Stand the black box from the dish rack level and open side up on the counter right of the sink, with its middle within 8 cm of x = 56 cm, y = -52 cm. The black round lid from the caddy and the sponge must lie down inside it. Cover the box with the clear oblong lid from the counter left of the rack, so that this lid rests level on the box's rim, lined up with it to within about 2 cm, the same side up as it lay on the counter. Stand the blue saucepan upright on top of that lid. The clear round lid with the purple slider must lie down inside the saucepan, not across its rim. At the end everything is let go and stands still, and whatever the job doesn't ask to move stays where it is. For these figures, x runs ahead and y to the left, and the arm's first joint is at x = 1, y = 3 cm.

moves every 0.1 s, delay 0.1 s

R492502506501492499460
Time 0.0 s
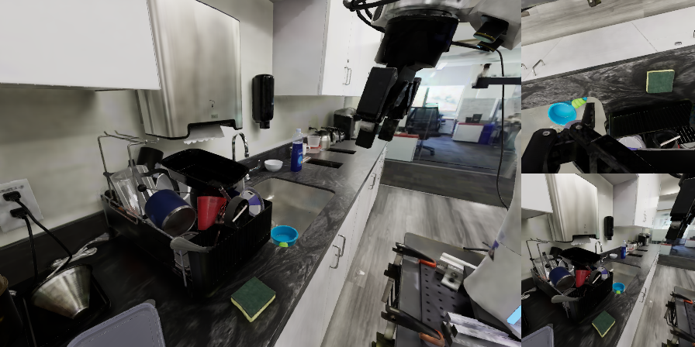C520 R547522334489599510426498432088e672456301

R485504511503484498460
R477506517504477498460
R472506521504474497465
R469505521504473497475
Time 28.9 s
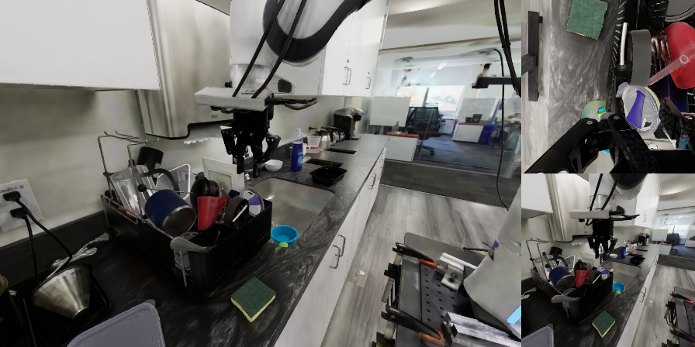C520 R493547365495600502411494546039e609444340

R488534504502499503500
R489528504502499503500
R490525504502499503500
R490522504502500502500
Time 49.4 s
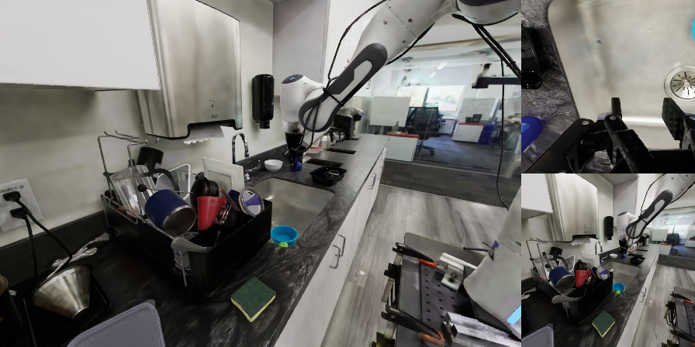C520 R537569455514593535431534437044e607452363

R480486362489503516500e536469429
R491490395491503513500e531477444
R499490387492504512500e539479440
R509493388492506513500e546482440
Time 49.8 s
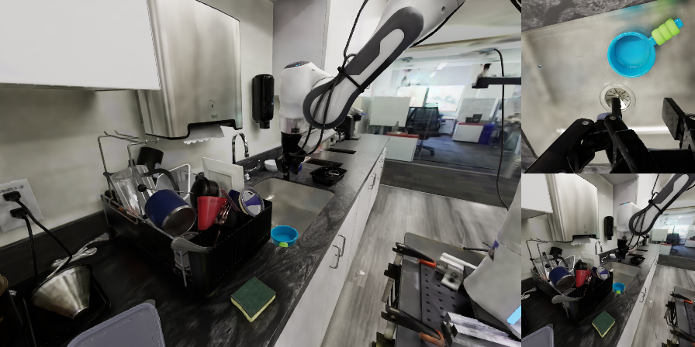C520 R527567418504597525427520434044e612445347

R518497385491507513500e552486438
R526499392492507511500e554490439
R531499412494507510500e553494445
R529499436496507509500e548497455
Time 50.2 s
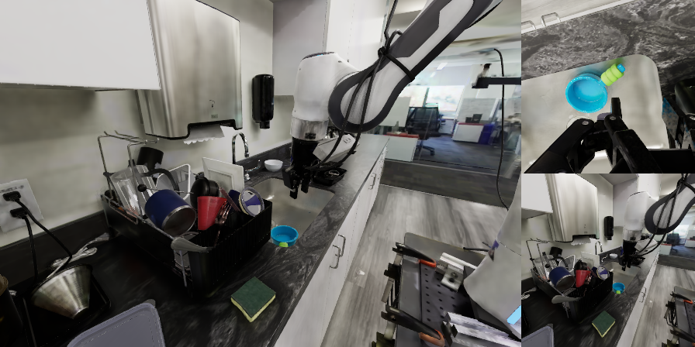C520 R530569384497599515423507437044e622441332

R522497461498506508500e537500468
R513495481499505506500e525500480
R504494493500503506500
R498494498500503505500
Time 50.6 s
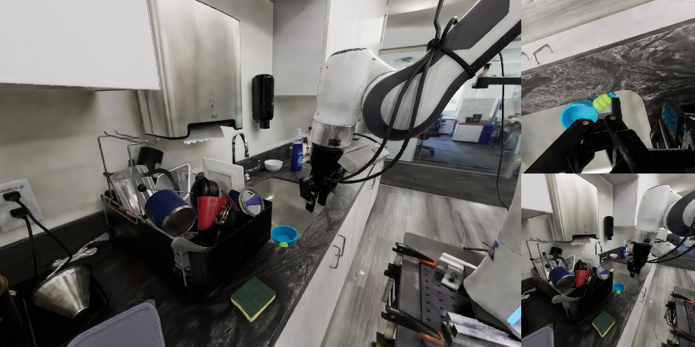C520 R537570371495599513420504440044e631440323

R495495499500502505500
R495495498499502505500
R495495498499502505500
R496495498500501504500
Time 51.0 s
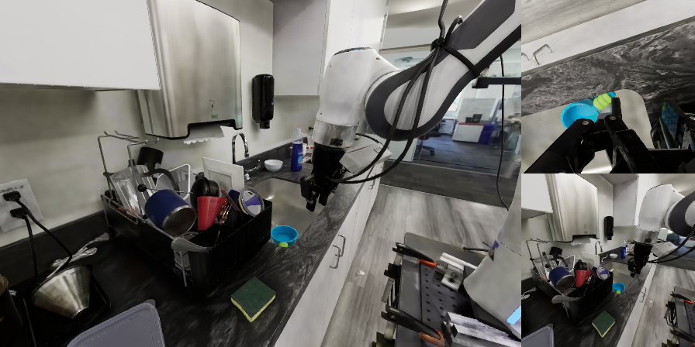C520 R537570371493599513420502441044e632440322

R498496499
R499497500
R500499500
hold
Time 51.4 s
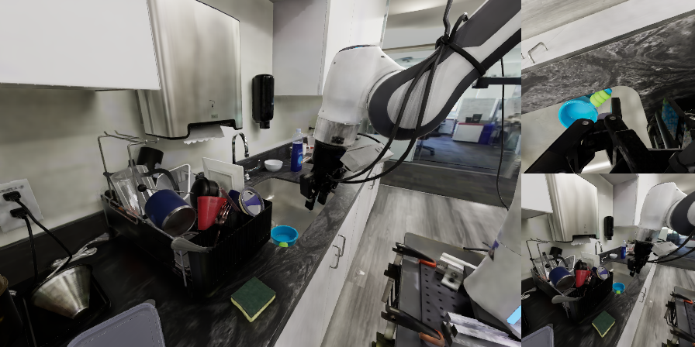C520 R537568370491599513419500441044e634441322

hold
R496503499e494499505
R484508494501498498500e482499513
R467518485503495496500e463500524
R447530473504493495500e441503537
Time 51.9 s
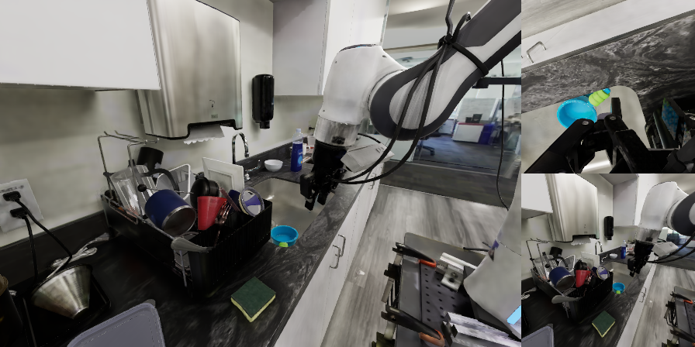C520 R536569369490599514420501440044e632441322

R428542458504491496500e421509548
R416552443501490498500e407517555
R413559433498490500500e402526556
R419559430495492502500e406533552
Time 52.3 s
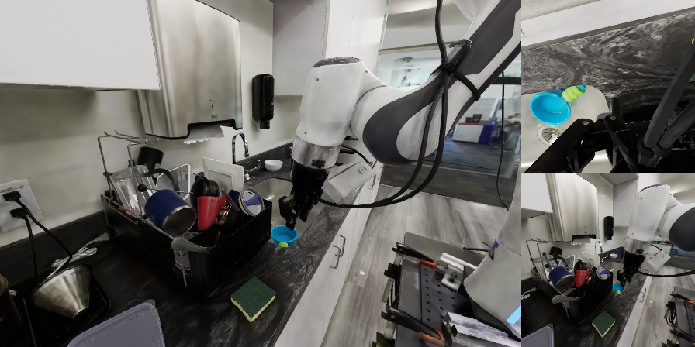C520 R520577357490598519427506432044e618442331

R430552436494494503500e419535546
R447540454494497503500e439531536
R463525474496499502500e460523525
R475514490
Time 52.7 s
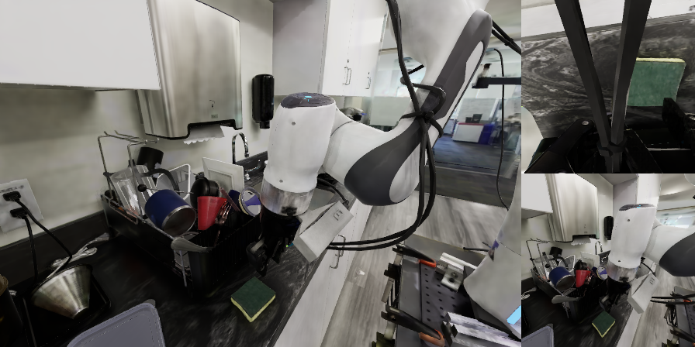C520 R504590338487598515432502427044e599448340

R483506498
R487502500
R489501501
R491502501
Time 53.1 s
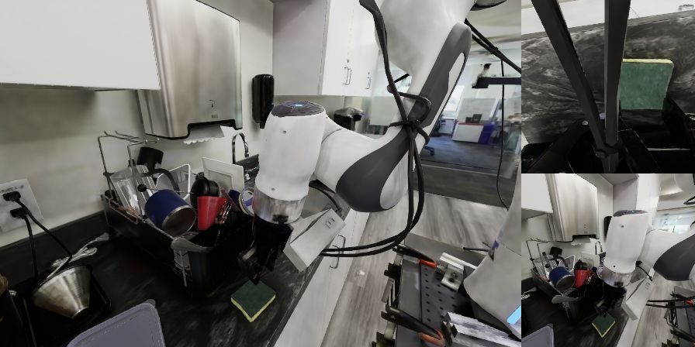C520 R501592337486598513432500427044e595451343

R492503501
R495503501
R498503502
R500501502
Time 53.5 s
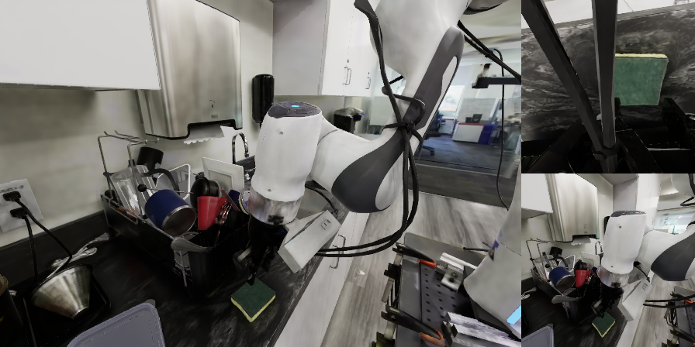C520 R499592336485598513432499427044e594452344

R502500502
R502499501
R502499500
R502498500
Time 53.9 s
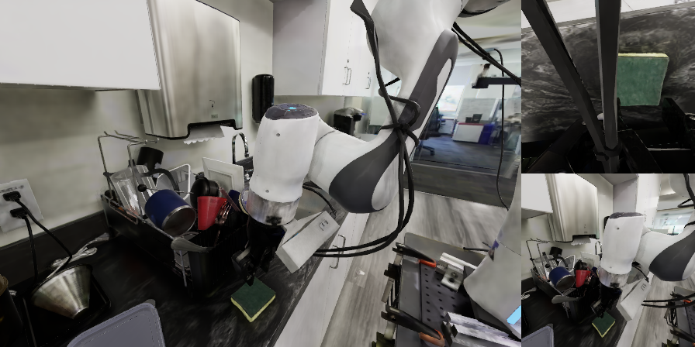C520 R499593337486598513431499427044e593452345

R502498501
R501498501
R501498501
R501498501
R501498501
R498507502500501500540
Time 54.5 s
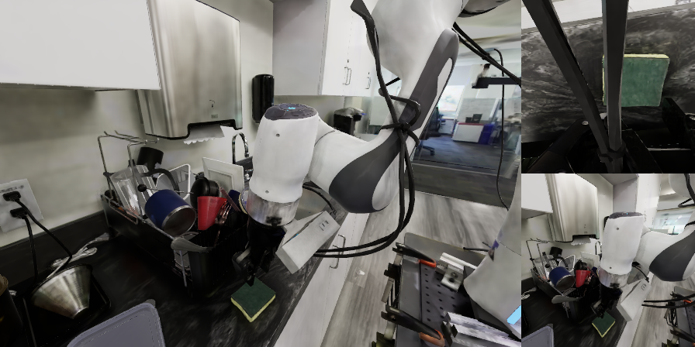C520 R499593337486598513432500427044e593452345

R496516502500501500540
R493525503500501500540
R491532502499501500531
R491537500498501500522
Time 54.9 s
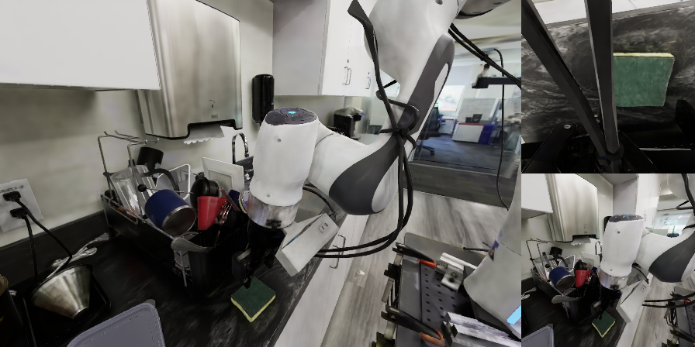C520 R499595338486598515431501428071e592453345

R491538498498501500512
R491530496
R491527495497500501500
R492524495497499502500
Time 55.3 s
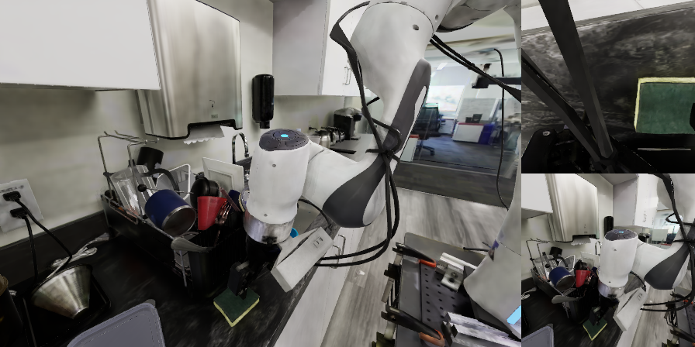C520 R498603339488598516430503429088e586457347

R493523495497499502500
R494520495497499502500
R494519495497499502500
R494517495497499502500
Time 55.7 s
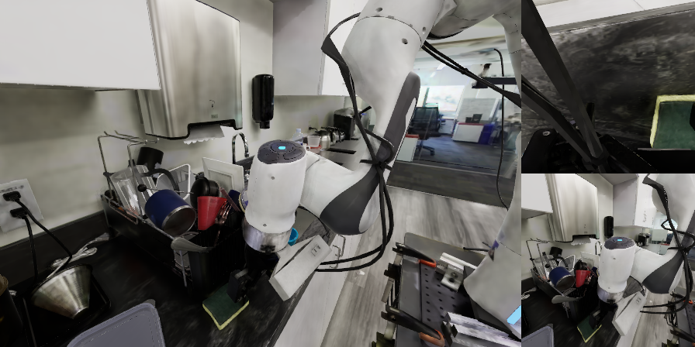C520 R498607339488598515430503429088e583460348

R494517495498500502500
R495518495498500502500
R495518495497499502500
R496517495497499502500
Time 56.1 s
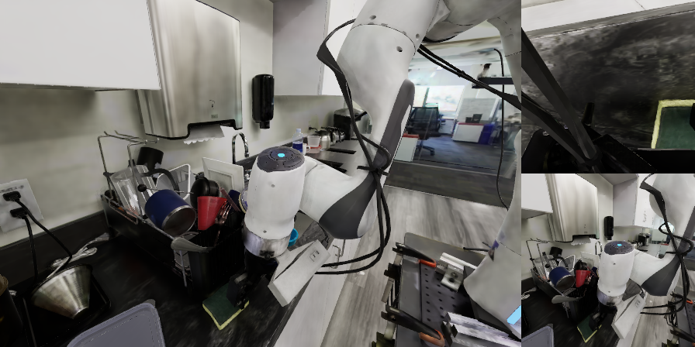C520 R498610339488598516430503429088e581462348

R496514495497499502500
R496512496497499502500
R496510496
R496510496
